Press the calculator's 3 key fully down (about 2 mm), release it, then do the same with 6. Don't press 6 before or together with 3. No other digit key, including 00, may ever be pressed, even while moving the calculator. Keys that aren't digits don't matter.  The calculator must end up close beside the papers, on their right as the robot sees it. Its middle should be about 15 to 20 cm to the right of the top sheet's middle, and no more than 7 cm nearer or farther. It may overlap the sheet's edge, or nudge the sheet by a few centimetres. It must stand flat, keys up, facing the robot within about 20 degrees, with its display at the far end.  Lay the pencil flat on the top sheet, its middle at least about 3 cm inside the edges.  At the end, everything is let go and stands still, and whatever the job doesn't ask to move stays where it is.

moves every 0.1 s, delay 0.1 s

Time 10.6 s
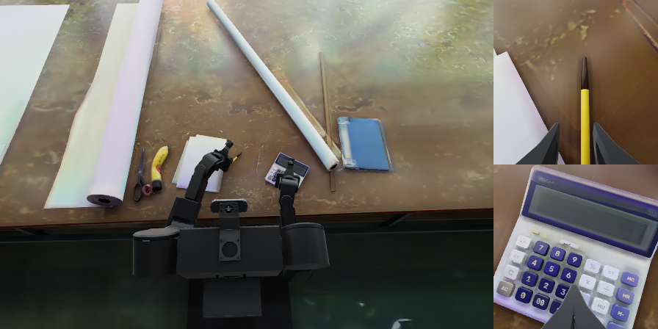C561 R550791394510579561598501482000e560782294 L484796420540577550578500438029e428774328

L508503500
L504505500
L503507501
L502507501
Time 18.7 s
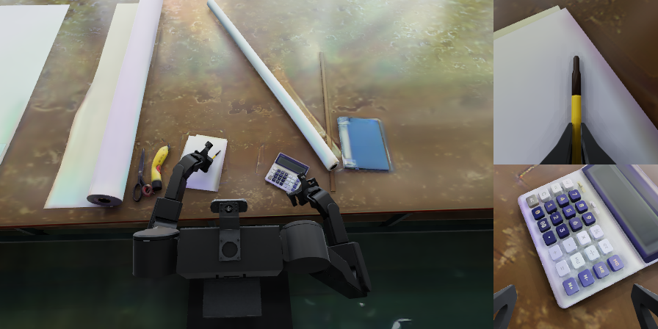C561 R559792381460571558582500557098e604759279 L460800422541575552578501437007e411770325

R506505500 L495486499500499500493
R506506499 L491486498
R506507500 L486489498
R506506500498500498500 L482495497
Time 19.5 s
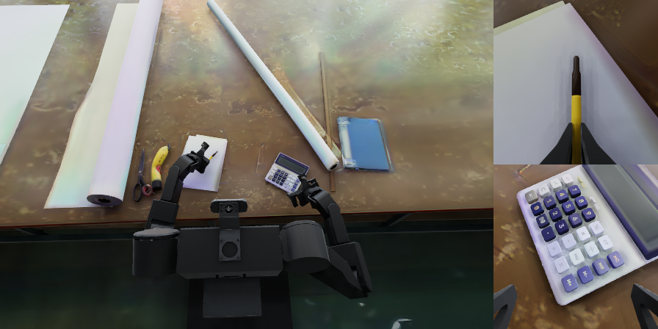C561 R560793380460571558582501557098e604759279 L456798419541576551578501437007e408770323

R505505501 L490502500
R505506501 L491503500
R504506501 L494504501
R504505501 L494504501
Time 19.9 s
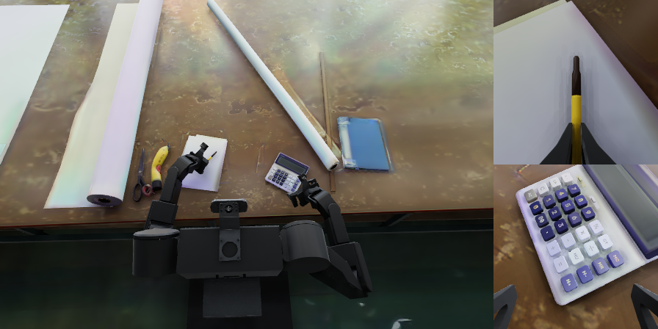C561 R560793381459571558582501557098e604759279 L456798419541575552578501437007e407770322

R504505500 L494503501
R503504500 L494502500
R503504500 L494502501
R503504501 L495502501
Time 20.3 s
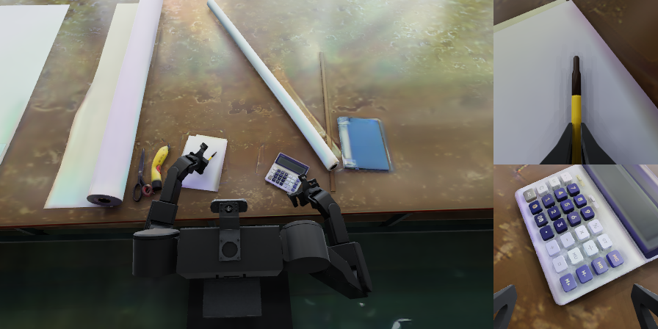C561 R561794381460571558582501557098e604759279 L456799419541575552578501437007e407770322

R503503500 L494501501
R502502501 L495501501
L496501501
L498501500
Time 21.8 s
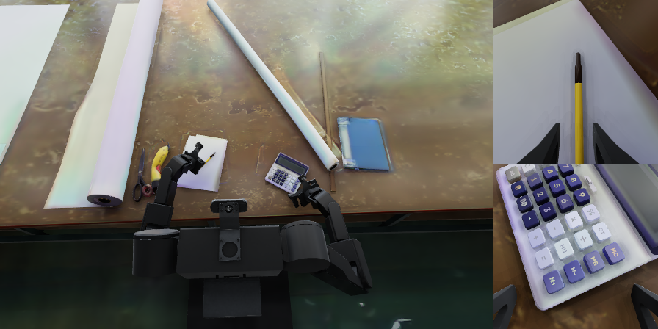C561 R563800384460572556581499559098e605759284 L448791414540576551578500438028e402770318

R489500517500497501500 L483481485
R481500520500495501500 L486478485
R476498525501494502500 L491483490
R473499523501493502500 L498490497
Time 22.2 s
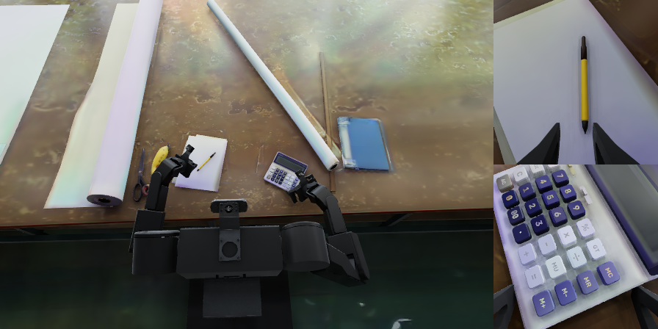C561 R558800390457573554577499564098e604760292 L440786408539576552579501439028e397769312

R471500523500493502500 L506494500
R470499524500492501500 L506495499
R467499524500492502500 L506495499
R468498523500492502500 L506495500
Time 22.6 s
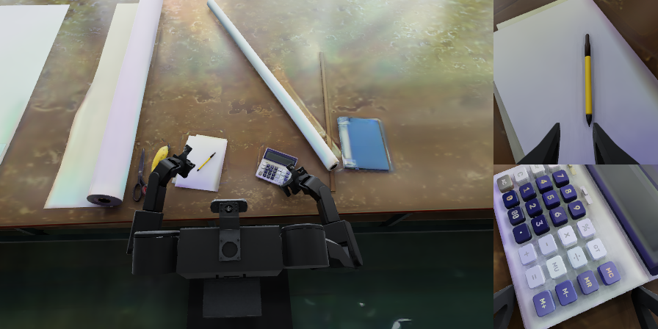C561 R549800398451573548570499572099e600762303 L440786408539576552579502438028e396768312

R467500520500491502500 L505497500
R468499519501491501500 L503498500
R467500518500491501500 L503499500
R465500517500491502500 L503499500
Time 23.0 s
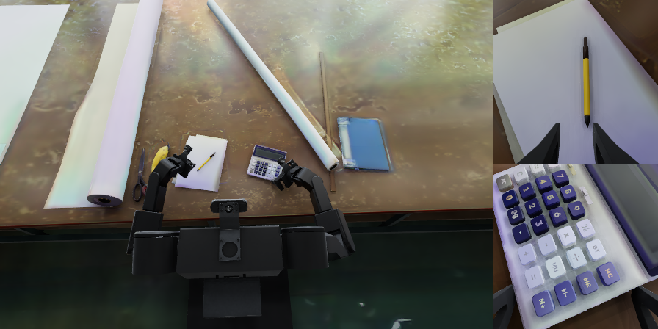C561 R538801405446573542560499580099e596763315 L441785408540575553579502438028e396768312

R465498517500491502500
R465499515500491502500
R464499513500491502500
R464498512500491502500
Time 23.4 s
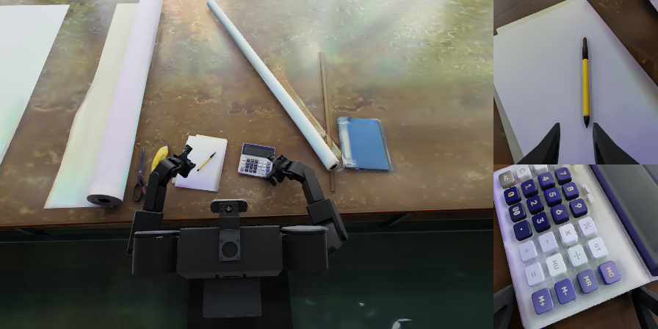C561 R528801410441573535550499587099e591763325 L441785408540575553579501438028e396768312

R473498508500493501500
R476498506500494501500
R478499504500494501500
R475498504500494502500
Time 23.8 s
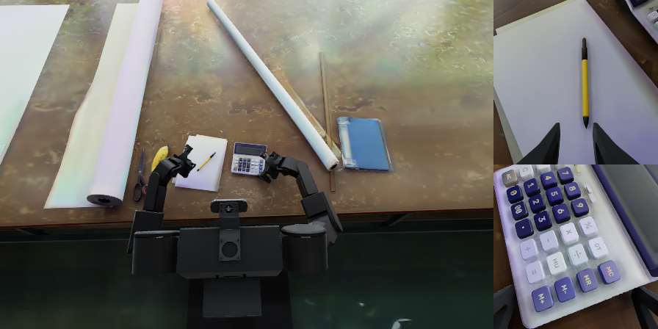C561 R521801412439573530542499591099e587762331 L441785408540575552579501438028e396768312

R475498503500495502500
R481499502500496501500
R484498502500497501500
R484497502500497501500
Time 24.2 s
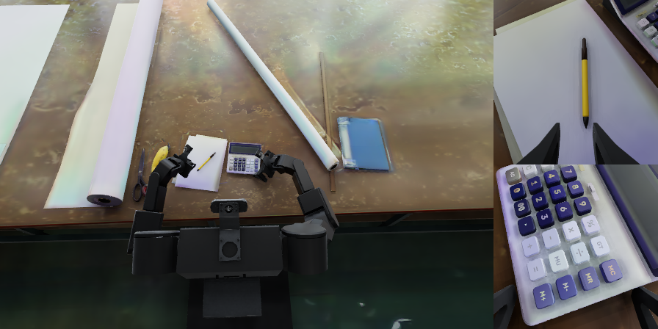C561 R516801413437573526538499593099e584762335 L441785408540575552578501438028e397768312

R483497502500496502500
R482497502500496502500
R483497502500497501500
R485497501
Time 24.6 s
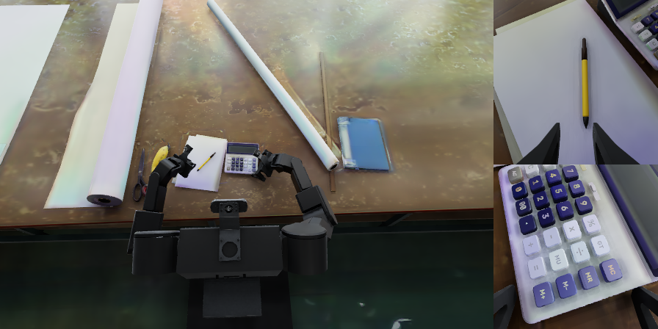C561 R513801413436573524535500594099e583761337 L441785408540575552578501438028e397768312

R487497501
R489497501
R490497501
R491497500
R490497501
R490497501
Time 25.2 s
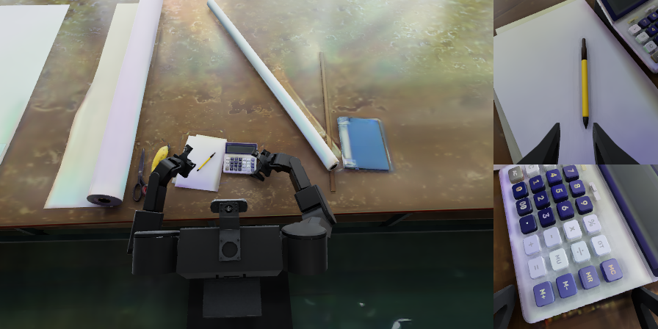C561 R512801413436573524535500594099e582761338 L441785408540575552578501438028e397768312

R492497500
R496498500
hold
hold
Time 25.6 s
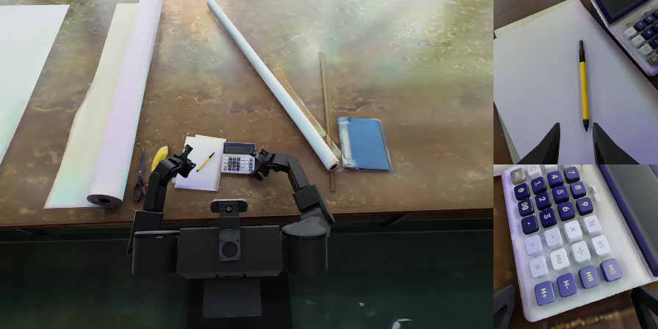C561 R510801413435572524534500594099e581762338 L441785408540575552578501438028e397768312

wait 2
R503498497
R507497495
R513495491
R516491489
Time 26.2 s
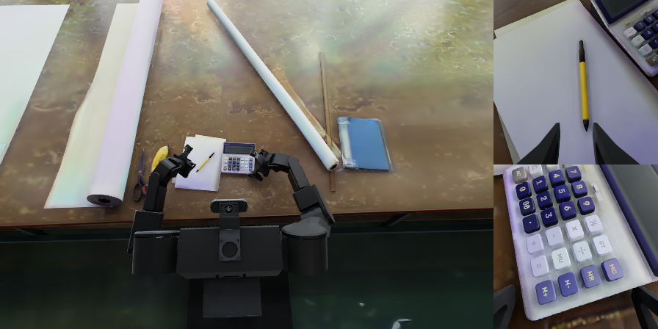C561 R510800412435572523533500594099e582761337 L441785408540575552578501438028e397768312

R521484486
R525475487
R521471491
R517475493
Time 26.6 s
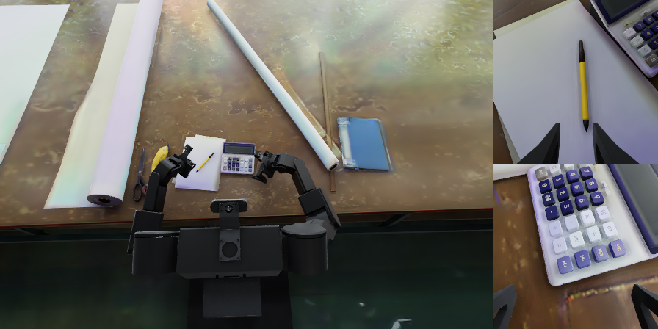C561 R516792407435573522532501595099e587761334 L441785408540575552578501438028e397768312

R511487495
R508496497
R506499498
R506499498
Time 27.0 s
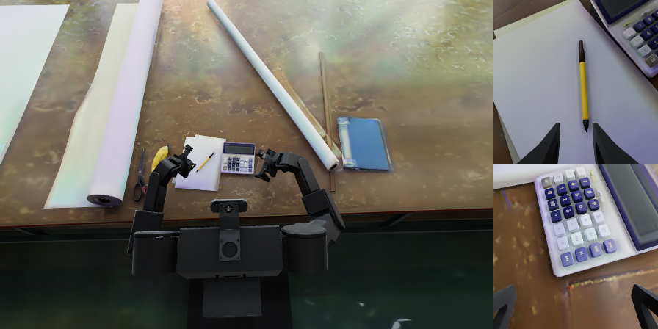C561 R517789406435572522532500595099e589760332 L441785408540575552578501438028e397768312

R506499498
R506499498
R506500499
R504499500
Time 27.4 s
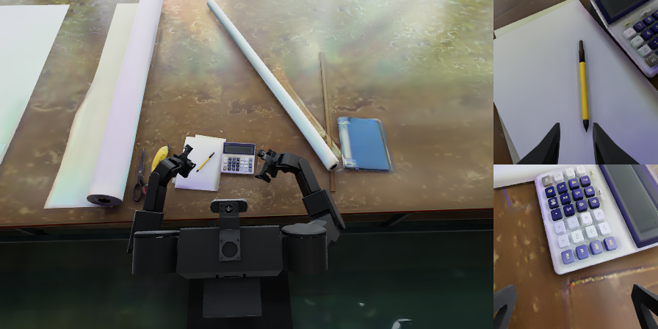C561 R518789406435572523532500595099e590760332 L441785408540575552578501438028e397768312

hold
hold
hold
hold
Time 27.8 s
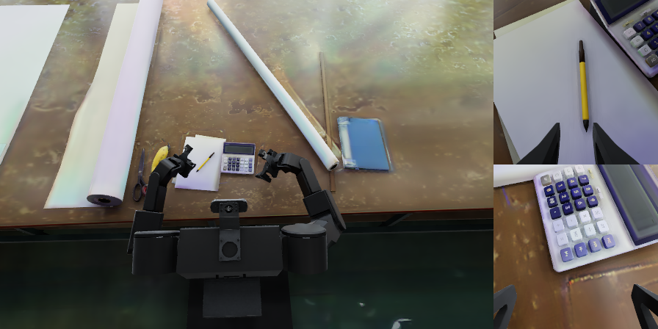C561 R519789406435572523533500595099e590760332 L441785408540575552578501438028e397768312

hold
hold
hold
hold
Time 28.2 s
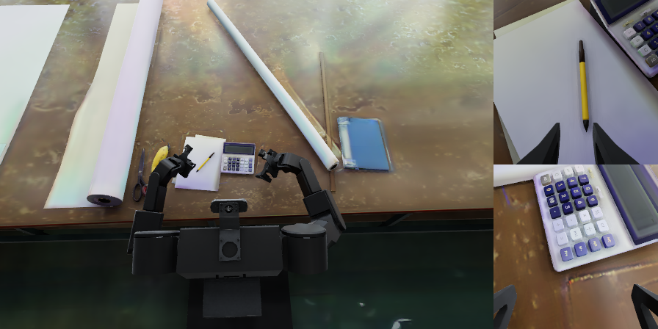C561 R519789406435572523533500595099e590760331 L441785408540575552578501438028e397768312

hold
hold
hold
hold
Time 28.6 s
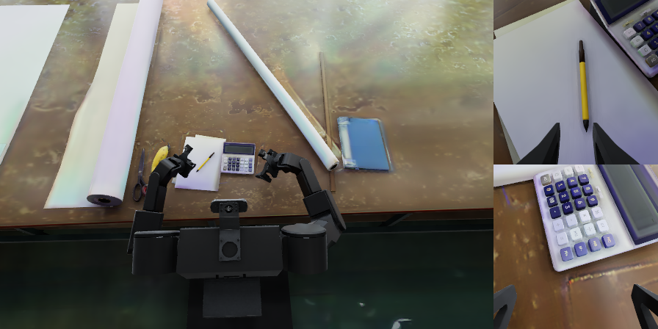C561 R519789406435572523533500595099e590760331 L441785408540575552578501438028e397768312

hold
hold
hold
hold
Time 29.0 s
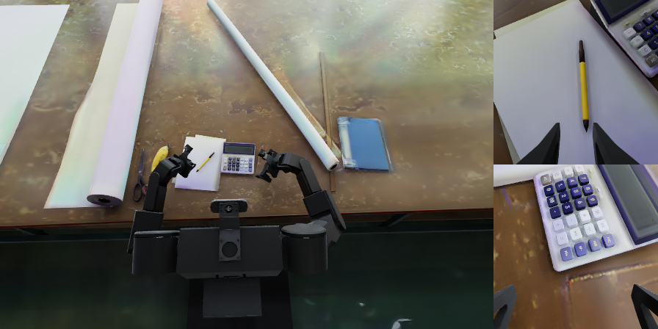C561 R519789406435572523533500595099e590760331 L441785408540575552578501438028e397768312

done
